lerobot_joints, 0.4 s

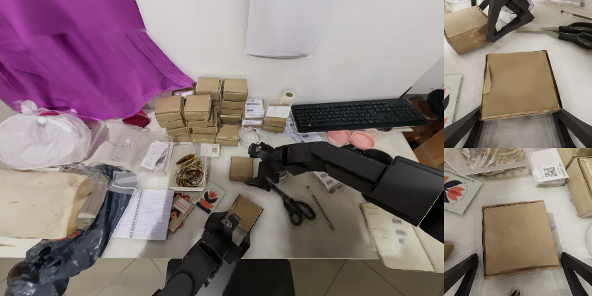R joints -31 30 65 -71 -28 34 18, 497 -69 26, 15 66 -74, 98 -22 0, 98. L joints -18 -13 -41 94 -2 3 -17, 327 -13 18, 62 -53 -58, -65 -76 0, 80. Torso joints 20. Base. Camera 219 22 624, 52 1 -86, 0 -100 -1
{"right_j1.pos": -31.4, "right_j2.pos": 30.0, "right_j3.pos": 65.0, "right_j4.pos": -71.0, "right_j5.pos": -27.9, "right_j6.pos": 34.4, "right_j7.pos": 18.5, "right_grip.pos": 98, "left_j1.pos": -18.3, "left_j2.pos": -13.2, "left_j3.pos": -41.3, "left_j4.pos": 93.8, "left_j5.pos": -1.6, "left_j6.pos": 3.4, "left_j7.pos": -16.7, "left_grip.pos": 80, "t1.pos": 20.0, "forward.pos": 0.0, "left.pos": 0.0, "turn_left.pos": 0.0}

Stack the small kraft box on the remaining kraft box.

{"right_j1.pos": -31.4, "right_j2.pos": 29.8, "right_j3.pos": 65.2, "right_j4.pos": -70.6, "right_j5.pos": -27.8, "right_j6.pos": 34.3, "right_j7.pos": 18.5, "right_grip.pos": 100, "left_j1.pos": -18.3, "left_j2.pos": -13.2, "left_j3.pos": -41.3, "left_j4.pos": 93.8, "left_j5.pos": -1.6, "left_j6.pos": 3.4, "left_j7.pos": -16.7, "left_grip.pos": 77, "t1.pos": 20.0, "forward.pos": 0.0, "left.pos": 0.0, "turn_left.pos": 0.0}
